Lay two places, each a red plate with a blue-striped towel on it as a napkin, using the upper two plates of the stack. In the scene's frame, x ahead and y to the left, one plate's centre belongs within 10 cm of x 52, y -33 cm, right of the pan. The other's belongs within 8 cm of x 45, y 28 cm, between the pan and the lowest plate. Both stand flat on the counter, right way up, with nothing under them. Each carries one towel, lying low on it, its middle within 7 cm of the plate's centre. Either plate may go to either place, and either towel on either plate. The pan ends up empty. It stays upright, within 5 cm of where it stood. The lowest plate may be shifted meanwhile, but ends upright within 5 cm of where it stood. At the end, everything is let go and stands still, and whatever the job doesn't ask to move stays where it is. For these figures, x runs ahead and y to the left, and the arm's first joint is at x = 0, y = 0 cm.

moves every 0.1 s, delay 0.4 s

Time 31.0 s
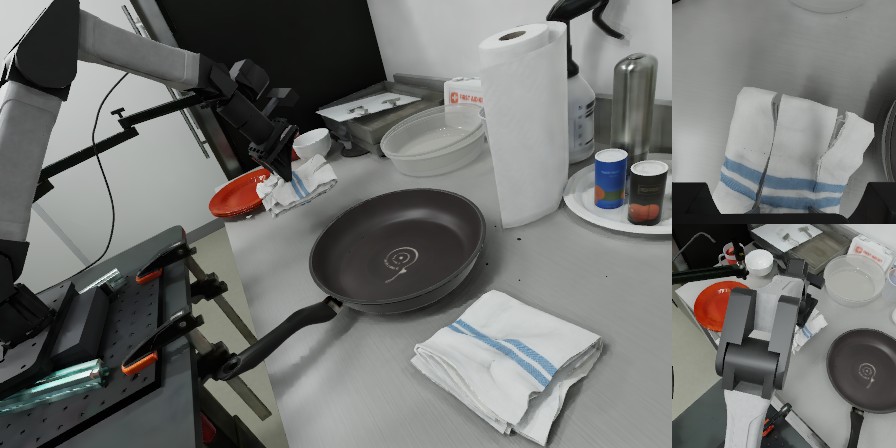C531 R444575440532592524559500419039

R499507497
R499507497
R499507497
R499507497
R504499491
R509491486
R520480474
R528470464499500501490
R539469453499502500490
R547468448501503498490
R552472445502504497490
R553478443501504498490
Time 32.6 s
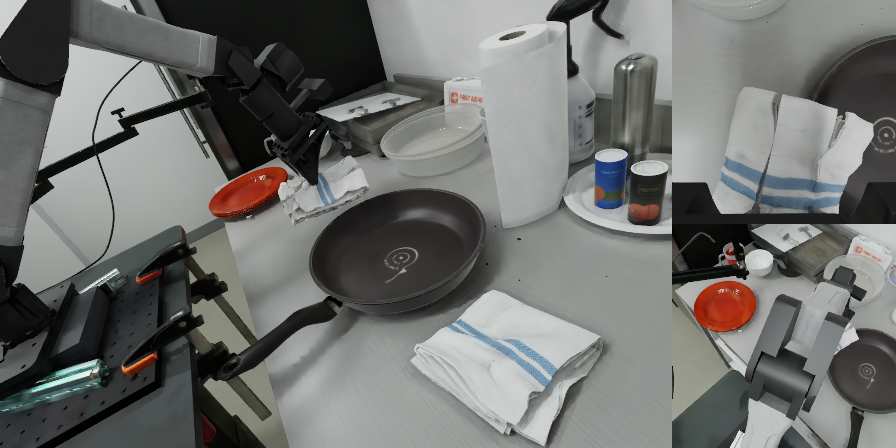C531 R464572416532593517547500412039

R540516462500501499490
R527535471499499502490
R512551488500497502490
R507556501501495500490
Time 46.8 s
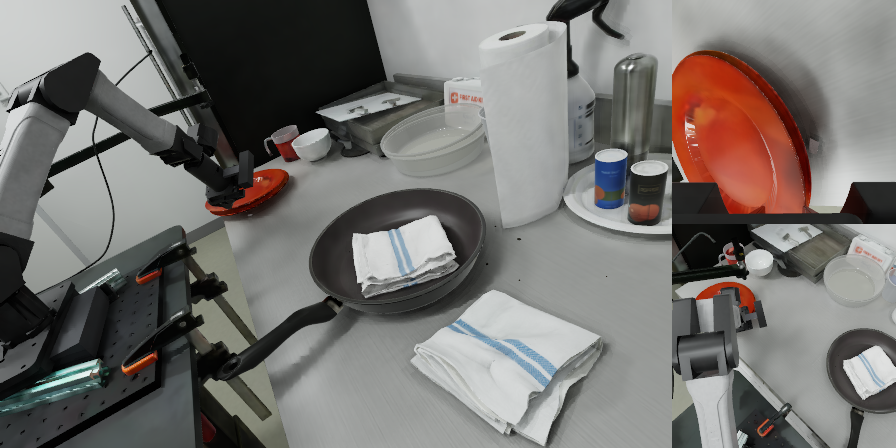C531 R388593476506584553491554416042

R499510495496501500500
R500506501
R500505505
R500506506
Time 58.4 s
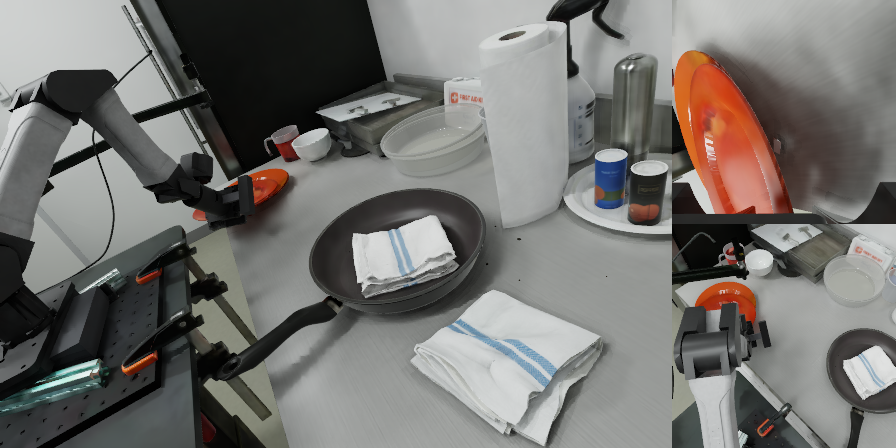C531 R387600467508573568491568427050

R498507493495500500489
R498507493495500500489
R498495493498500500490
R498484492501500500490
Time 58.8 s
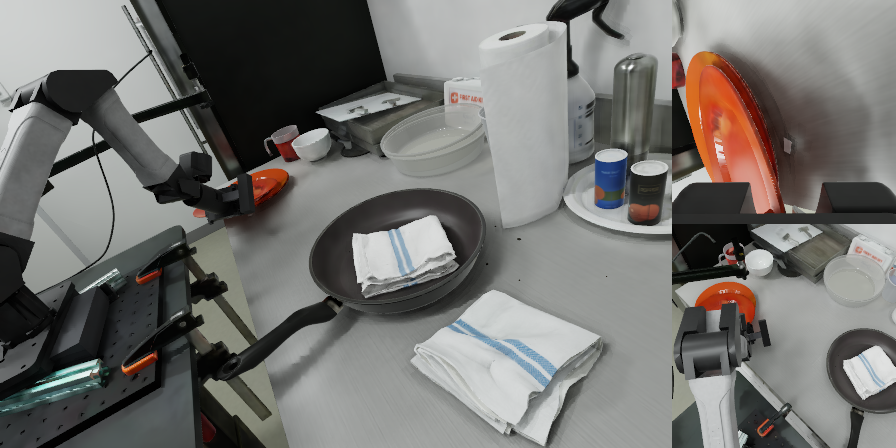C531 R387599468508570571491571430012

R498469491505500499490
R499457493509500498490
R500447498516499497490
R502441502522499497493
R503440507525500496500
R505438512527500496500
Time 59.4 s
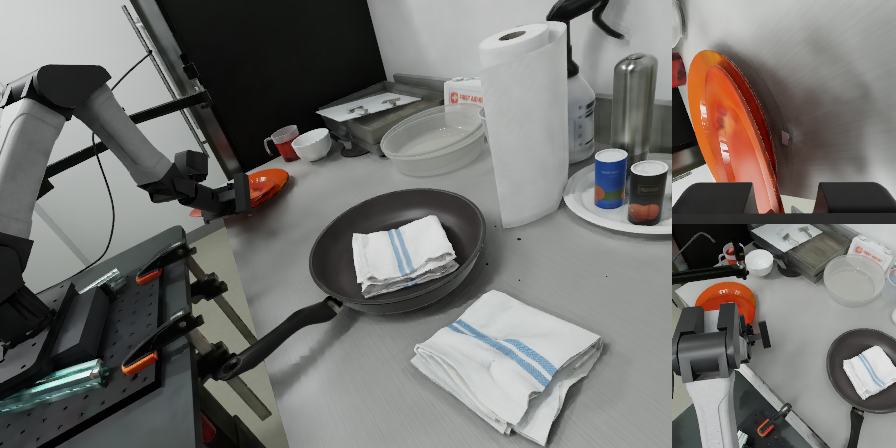C531 R386595465508571570491571430009

R507439522526500496500
R509441527524500497500
R509440532524499497499
R509441533524499497499
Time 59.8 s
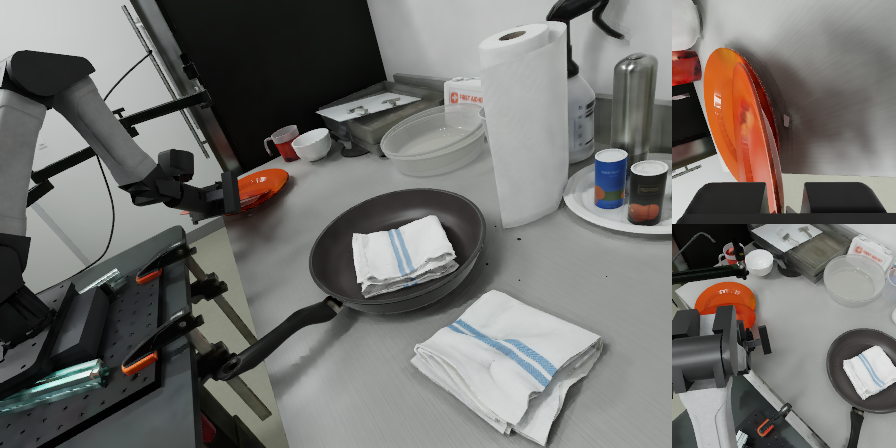C531 R384590459509567573491574433003

R509441532523499497499
R510441532523499497499
R510444531522500497499
R509452527520500497498
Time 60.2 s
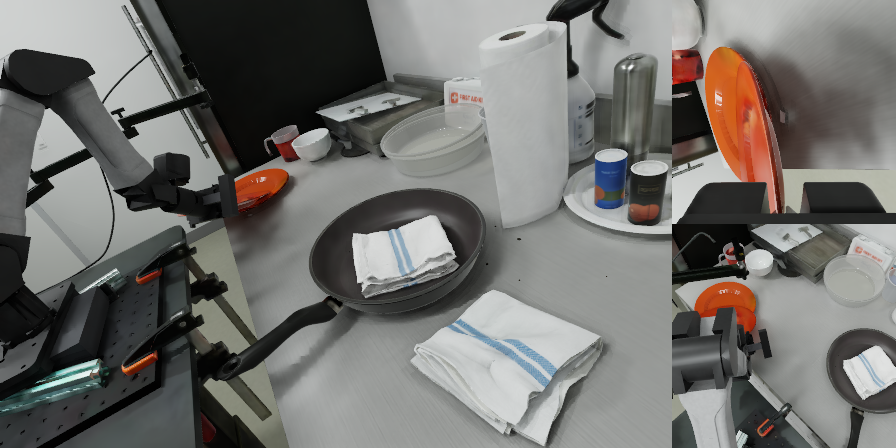C531 R384590456509566575492575435002

R508463522517501497498
R506473517513500497498
R504481513510500498498
R503485511508500498498
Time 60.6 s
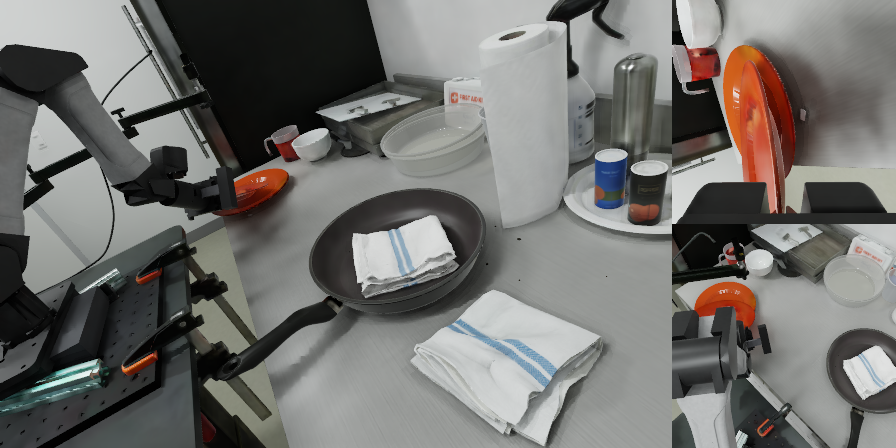C531 R384585459508562578492578438002

R503488509506501498498
R502492506504501498498
R502496504
hold
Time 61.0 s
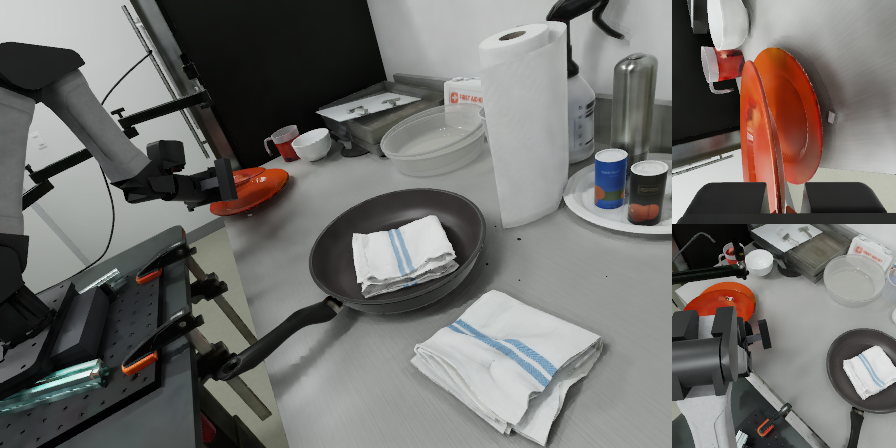C531 R385578462509554584493584447002

hold
R500502500
R500503499
R499503499
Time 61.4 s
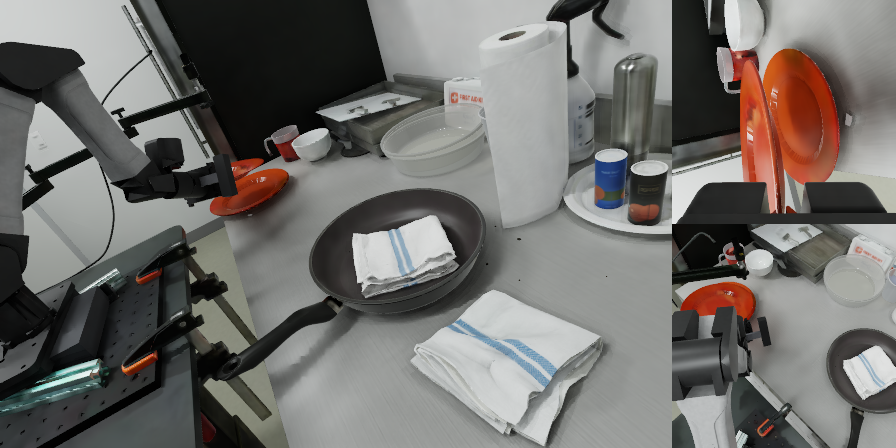C531 R386575464510549587494587451002

R499503499
R499503499
R499502499
R499502499
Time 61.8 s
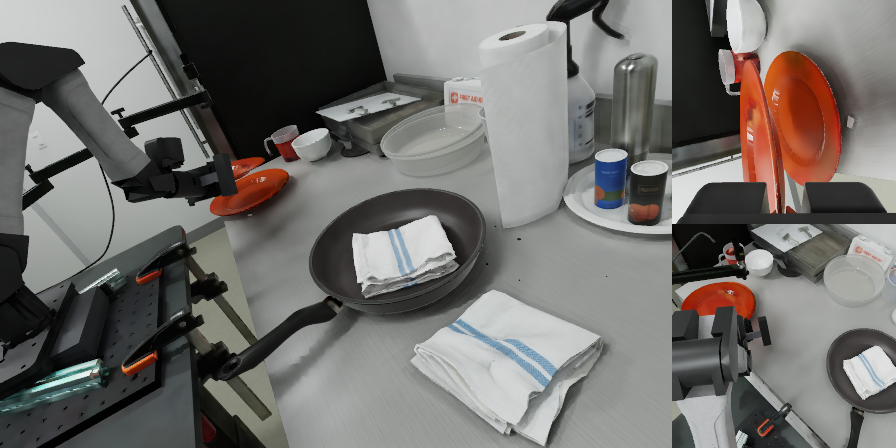C531 R386575465511549587494587452002

R499502499
R510503493499505501498
R520504486499511501498
R532506478499518501498
R543507470500524501498
R551506467500528500498
R554501469501529500498
R553499471501529500498
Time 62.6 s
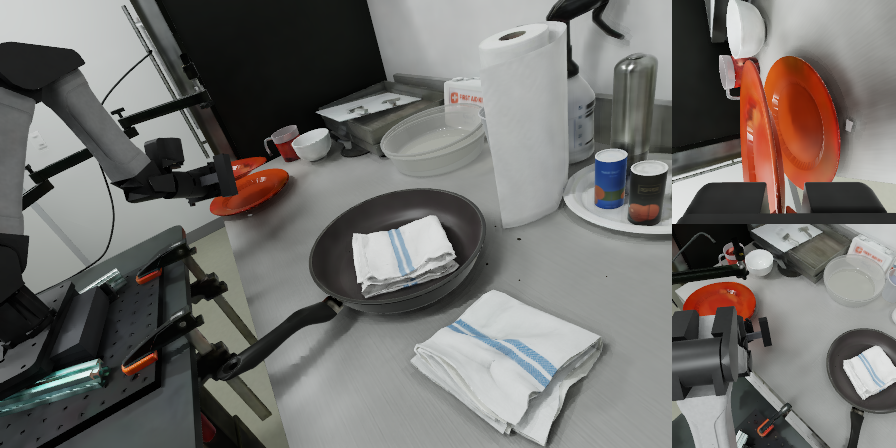C531 R387575465513549586493587452002

R551498471501529500498
R550499469500529501498
R550500467500530501498
R550503467498530502498
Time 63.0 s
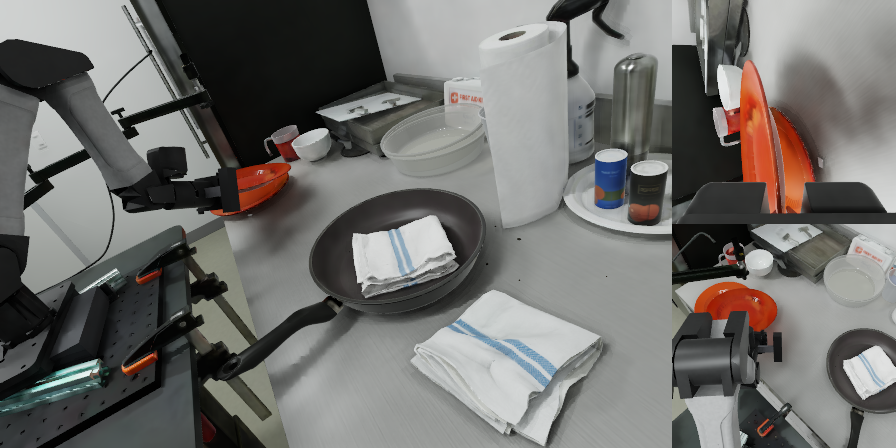C531 R401579455535552578479585452002

R549507465497530503498
R540518467495525505498
R532527472494520505498
R520533481494513505498
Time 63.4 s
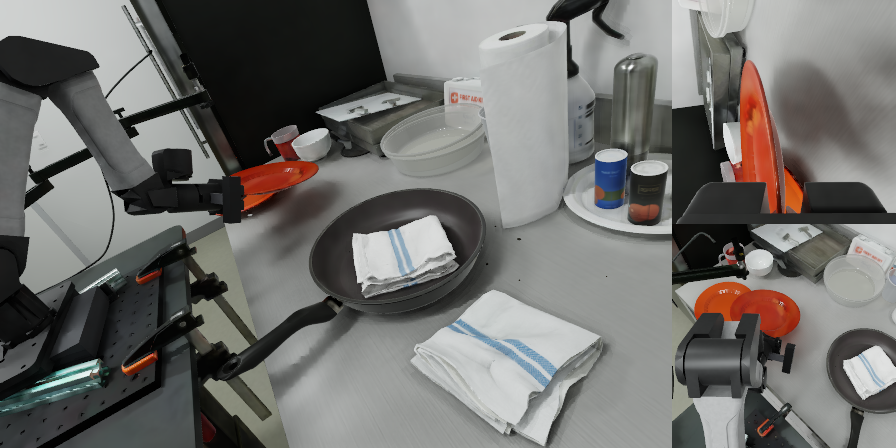C531 R416580448554553566467585459002

R510540487493508505498
R501538486493505505498
R498531484493503505498
R499528485493503505514
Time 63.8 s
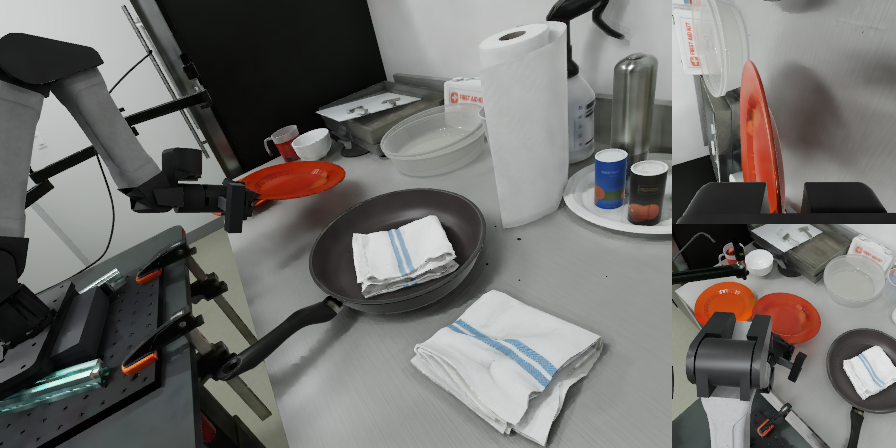C531 R427581442565555553457584466002

R500530488493503505507
R501536488492502507512
R499545484489502509500
R497549481488502510515
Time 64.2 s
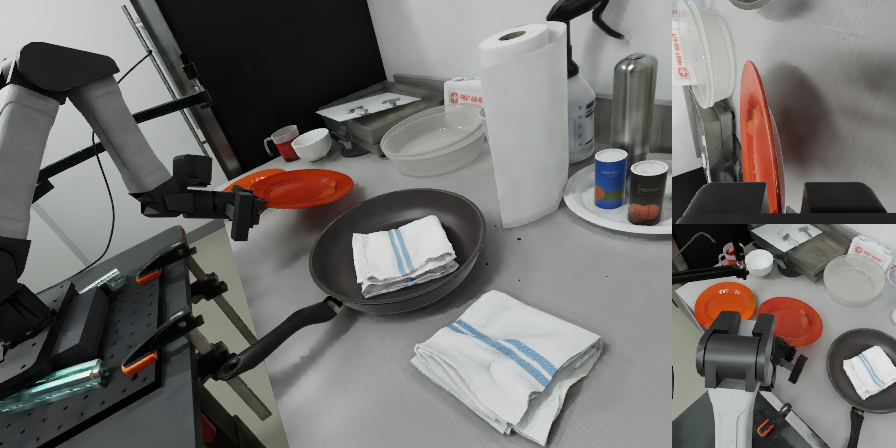C531 R429587441566557549453582467002

R495553478486501511506
R492555477485500512512
R490556476485500512505
R490550475486501511500
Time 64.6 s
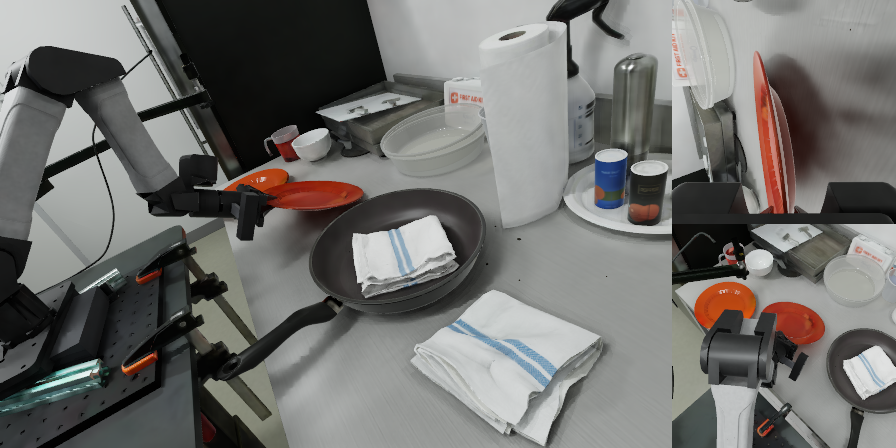C531 R431588444566557549452582469018

R489544475487501509500
R489538474487501508500
R489536475488500507500
R490536475488500507500
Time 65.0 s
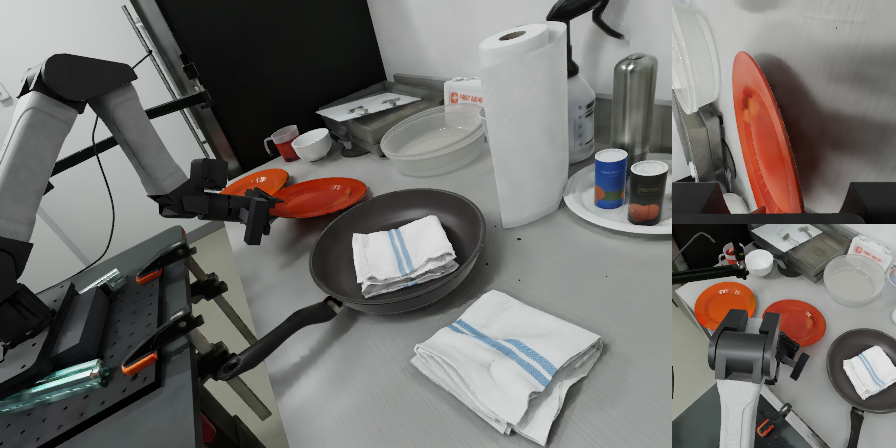C531 R432594445563561548448579468031

R489535475488500507500
R490532477488500507500
R491523482491500505500
R494513489494500503500
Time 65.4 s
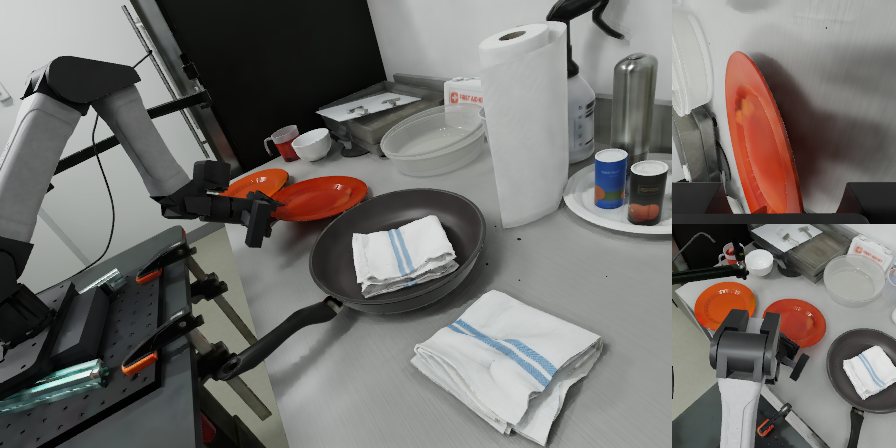C531 R432596445562562547447578467029

R496506494497500501500
R498503496
R498503496
R498503496
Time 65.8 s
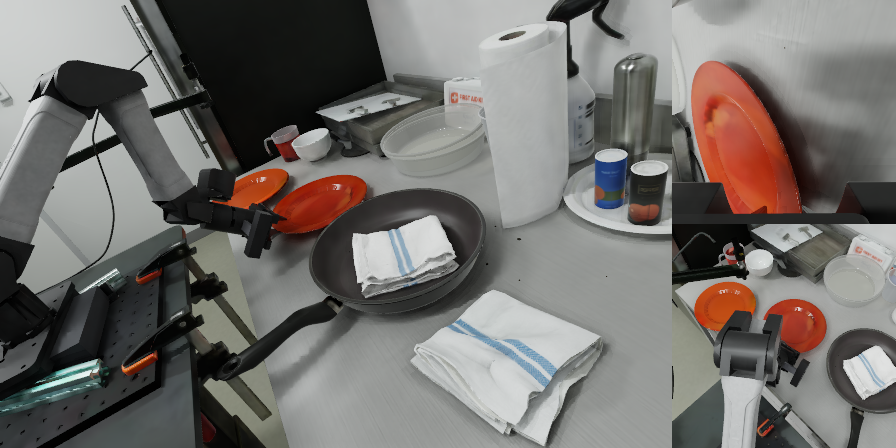C531 R430603440559569541443572461029

R498502497
R499501498
hold
hold
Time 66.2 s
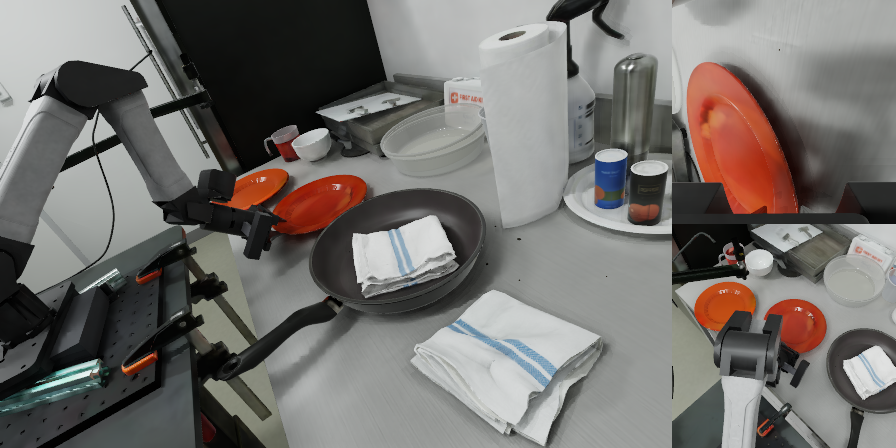C531 R430604439559570540442571460029

hold
R493496495498500502500
R485493490497500505500
R478488486495500508508
R476481487495499509508
R481466496495496506505
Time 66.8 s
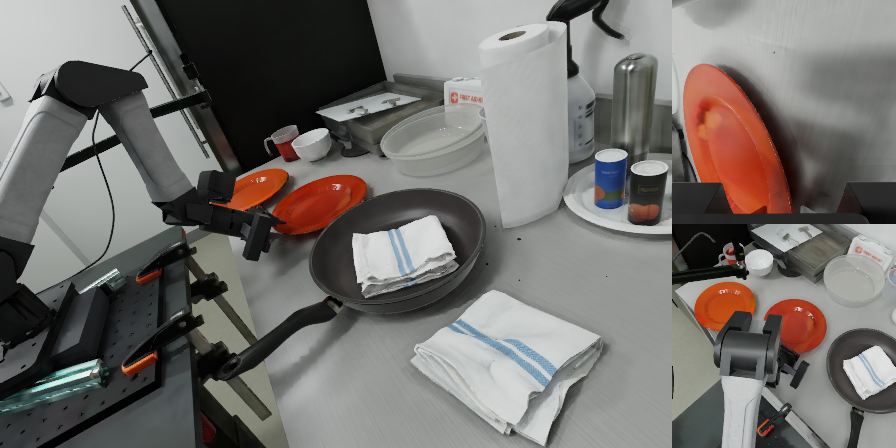C531 R429604438558571539442570459029

R488455503496494503500
R499439506495490499500
R505430505493487497500
R519440487489483496507
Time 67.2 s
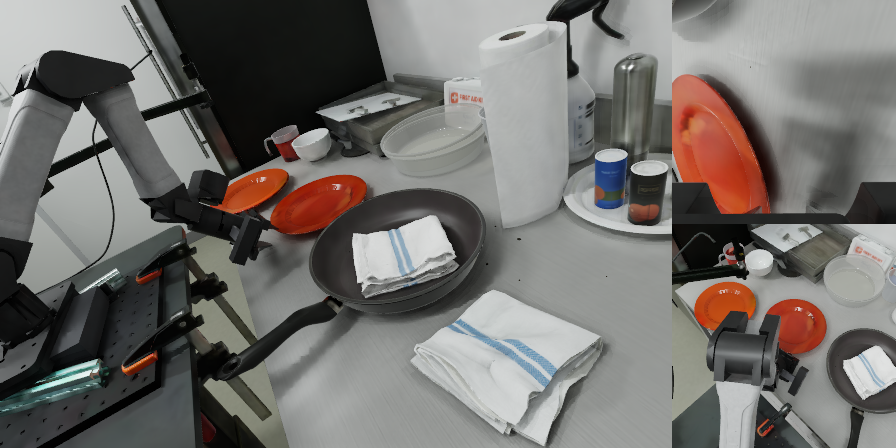C531 R424603431554578533437563454038

R533456469485482496507
R548476452482481496512
R553487445481479496506
R553488447482476496512
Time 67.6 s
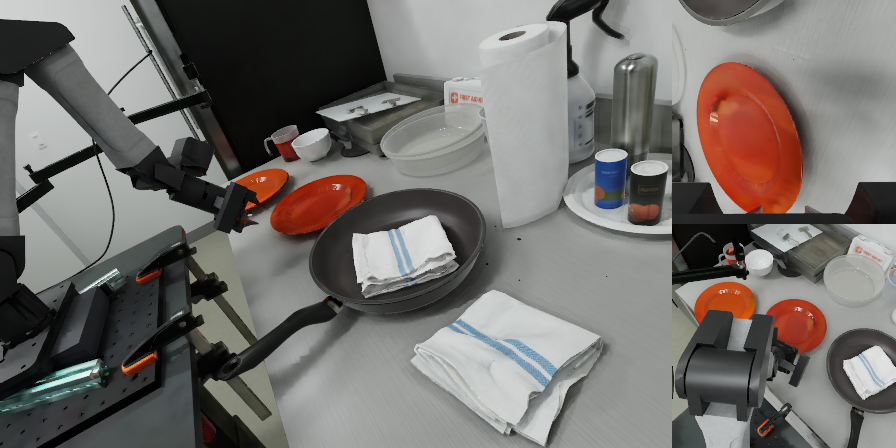C531 R424585432552578534442562447038

R555483452484474495506
R557480456486473493512
R558481455486473493507
R555488450485474494513
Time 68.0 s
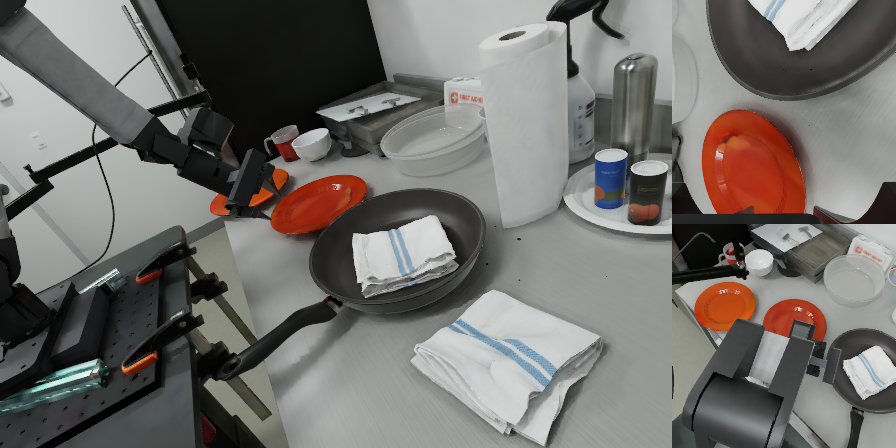C531 R439579418551582527449554433052

R552497445484474496507
R547504441483475497506
R544506439483476498500
R543506438484477498500
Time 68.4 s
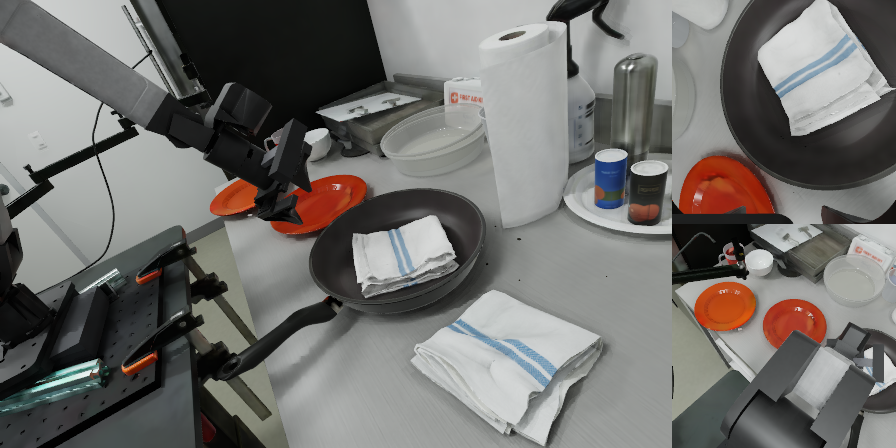C531 R459575400552583522463545418066

R544506437485477498500
R543507435486478497500
R542509433486479498500
R540511432486480498500
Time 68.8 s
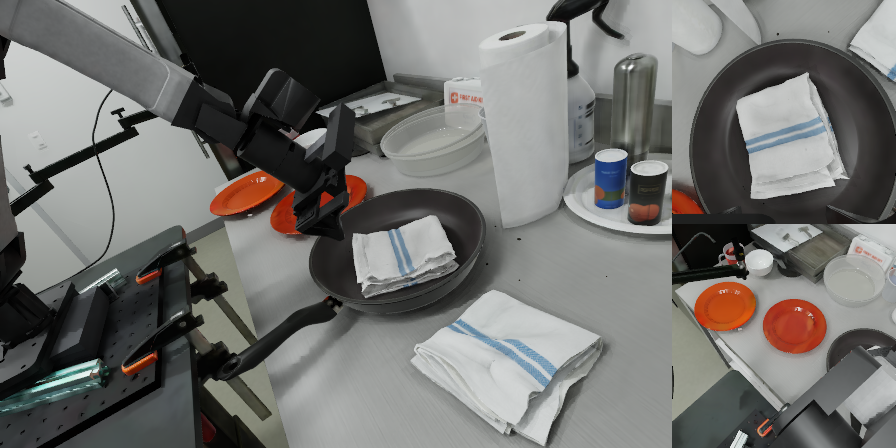C531 R480575377551584517482530406074

R540512433487480498500
R536510438488481498500
R533509444489482499500
R525506459491485499500
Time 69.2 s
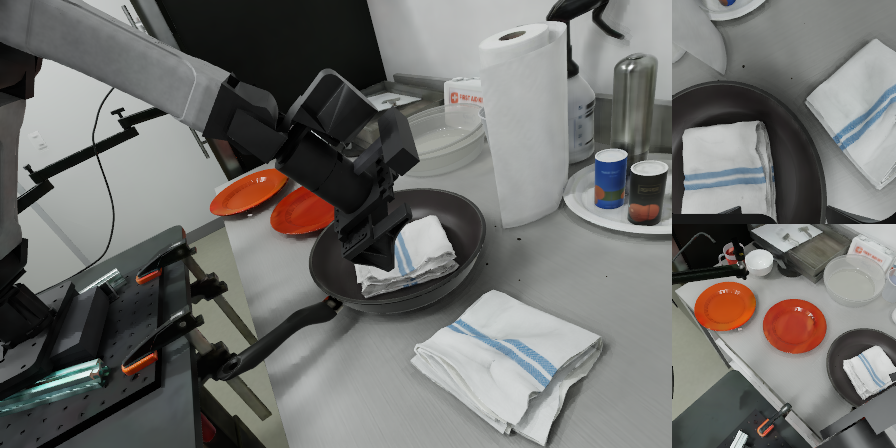C531 R495579354551585513497517401074

R519504472493487499500
R508501489497490500500
R505500498499493500500
R503499502500495500500
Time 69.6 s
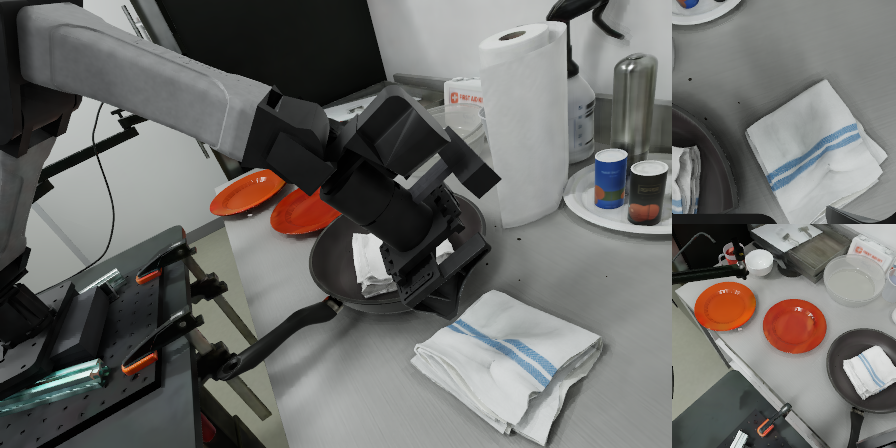C531 R506583335551586509509506401074

R504498502500497499500
R506497502501497499500
R506497502501498498500
R506497502
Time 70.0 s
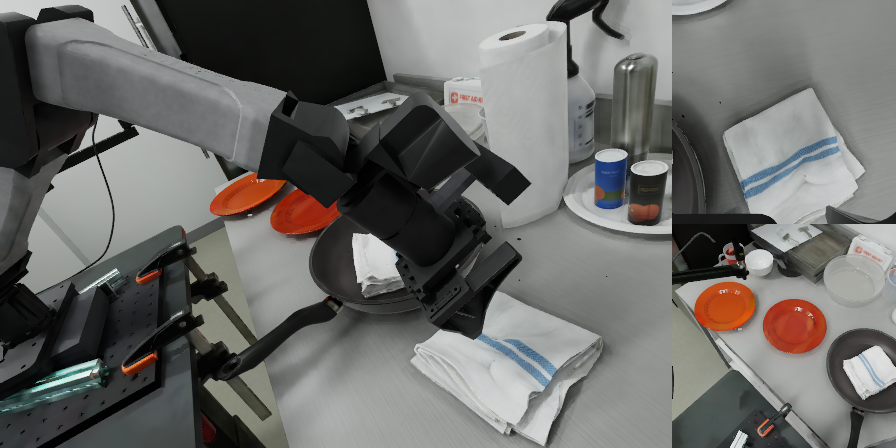C531 R510584327549586509517500401074

R503498501
R503499500
R503499500
R503499499
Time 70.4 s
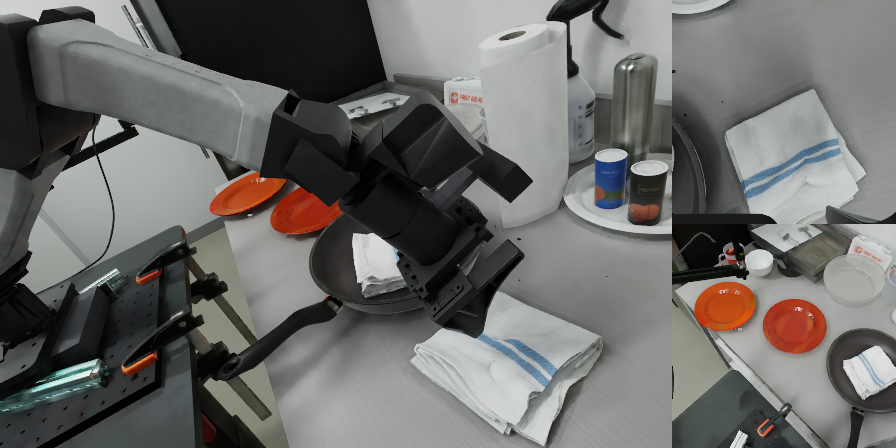C531 R511584328549586510519500402074

R502499499
hold
hold
R504510499
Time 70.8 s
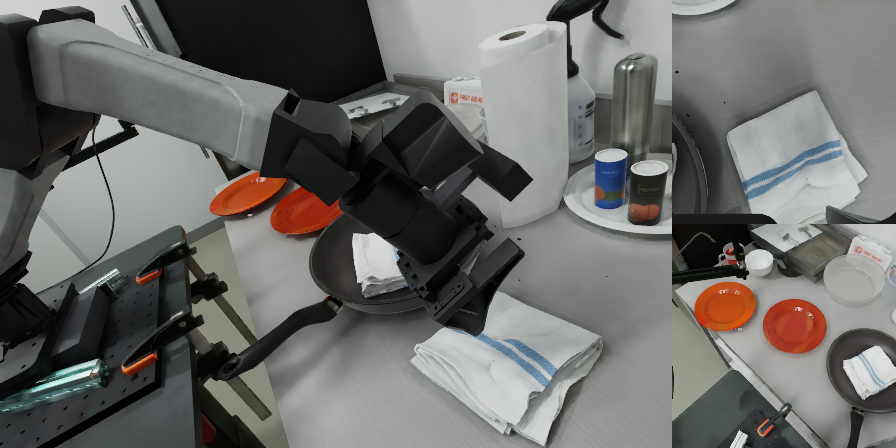C531 R511584328549586511520501402074

R506520498
R509533497
R509541496500501501500
R506530496
R505521496
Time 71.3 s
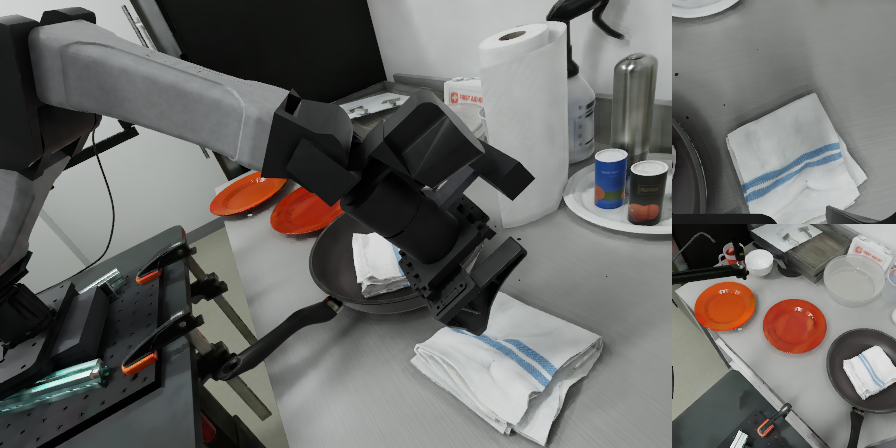C531 R512585328550586511520501402074

R505513496
R509511496499502497500
R507515496499502498500
R503519496
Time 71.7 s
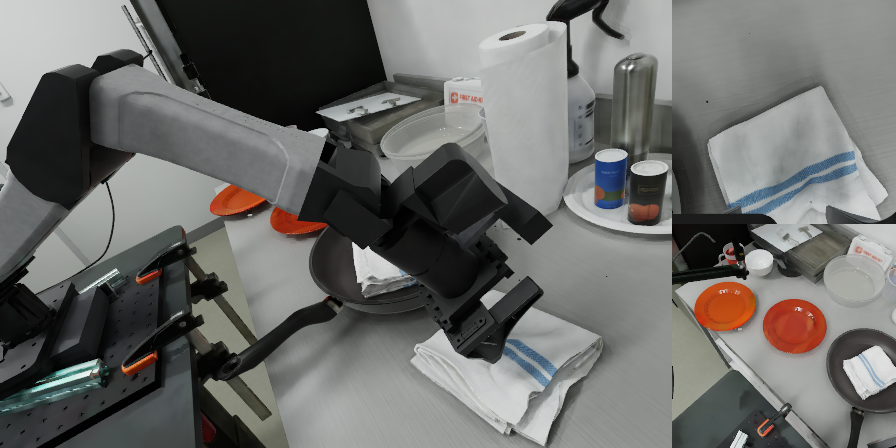C531 R514597328549587511520501402074

R501521496
R497518497
R493518498
R490516498500502503460
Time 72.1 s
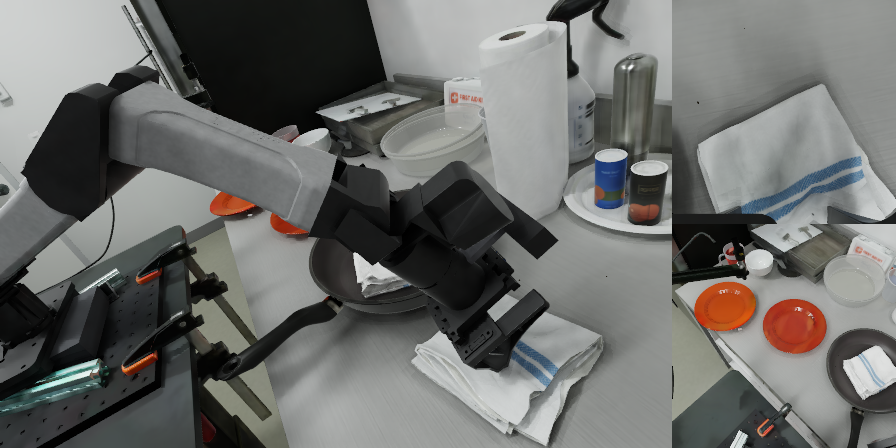C531 R515601328550586511520501402074

R489517498500502504460
R487518499501501505460
R484519502501501506461
R484516502501501506482
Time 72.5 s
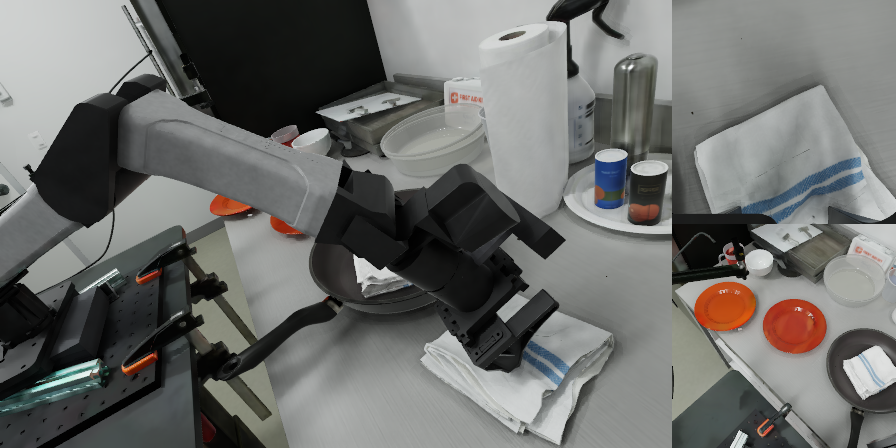C531 R518602327553584510520500402074

R485516501501501506490
R485515501501501506491
R485514502501501506491
R487507496501501506491
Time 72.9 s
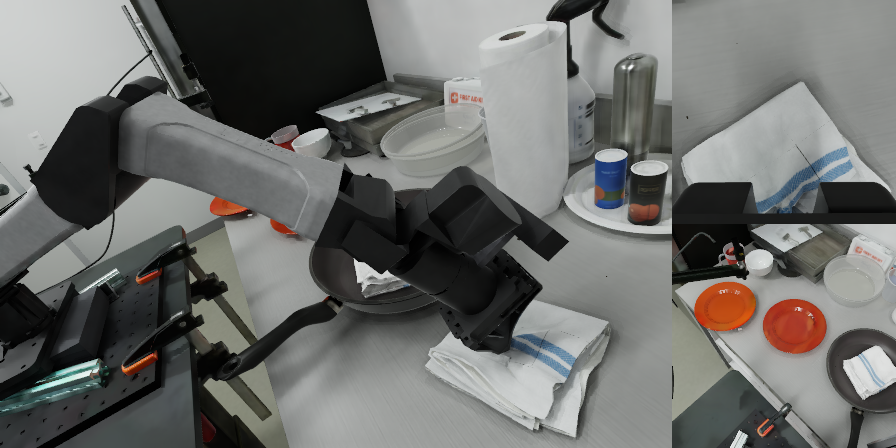C531 R519602326555583510519499402011

R488499491501501506491
R490487486500501506491
R493476481500501506491
R494461483500500505491
R499447485
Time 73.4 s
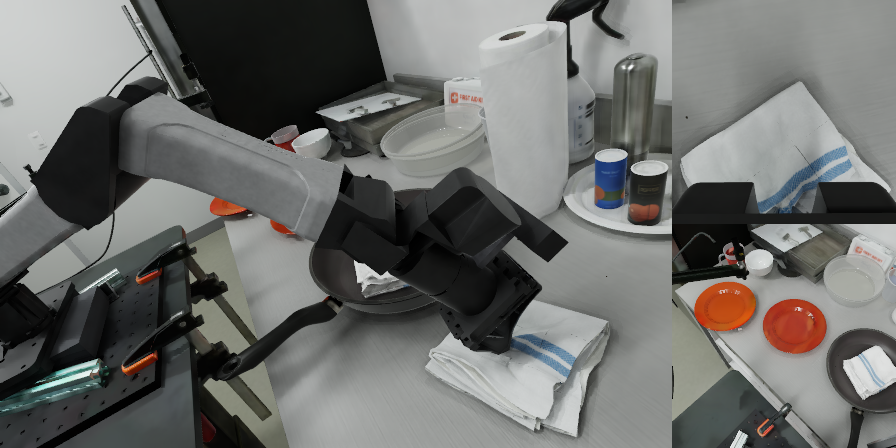C531 R519603326555583510519499402010

R505431489
R511414493498499496493
R517417494498499493493
R527421493497499488493
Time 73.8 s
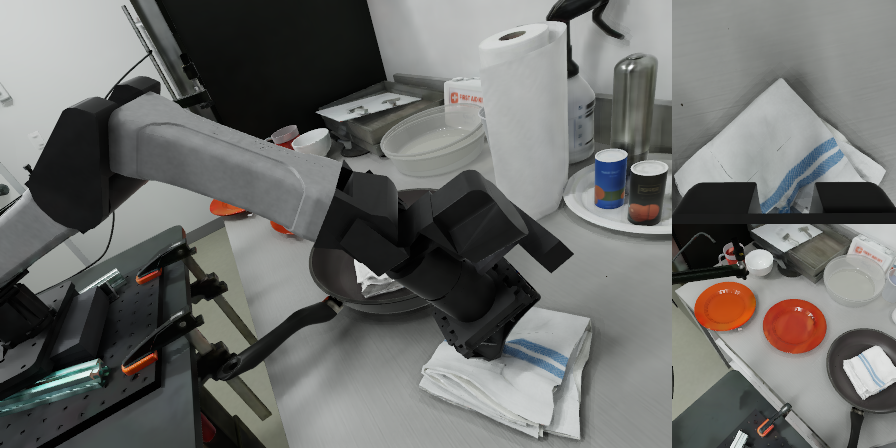C531 R515602323548587511518502402008

R532429492497499485493
R531429493497499485493
R531433493497499485493
R532433492497499485493
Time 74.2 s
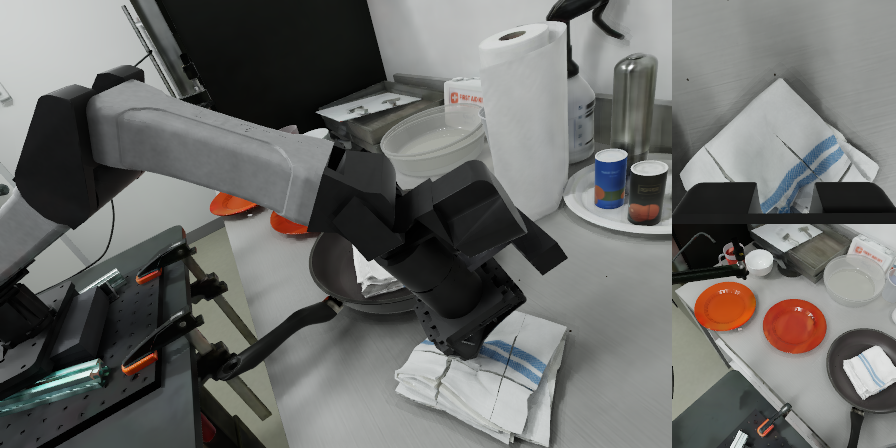C531 R509597323538592512517505402008

R534433492497499484493
R536433492497499483493
R535436492497499483493
R535436492497499483493
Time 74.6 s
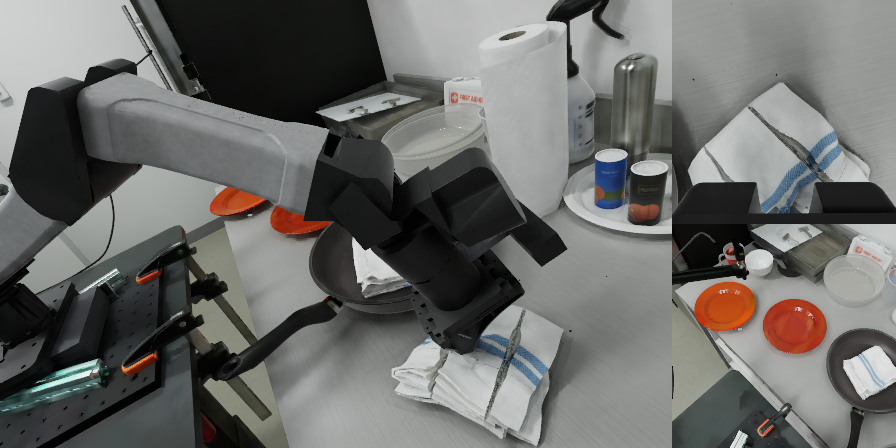C531 R508595323537592512517506402008

R533431492497499484493
R528440494497499486493
R518457496498499490493
R507478498499500496493
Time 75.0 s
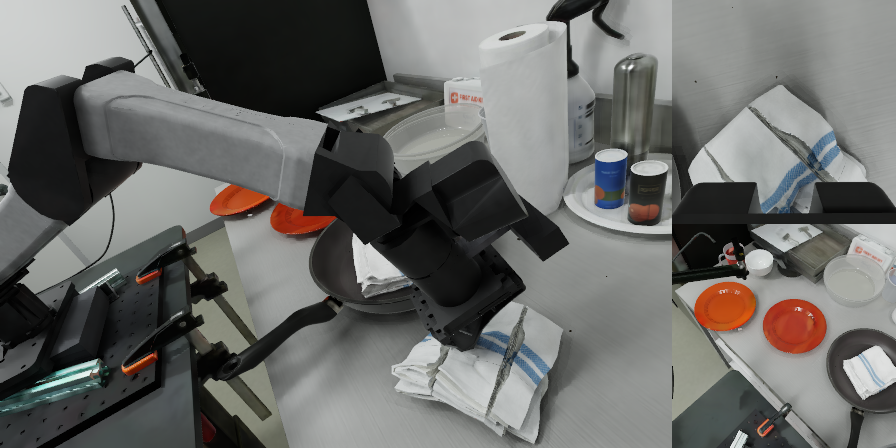C531 R509594323537592512517506402008

R501494499
R500498500
hold
hold
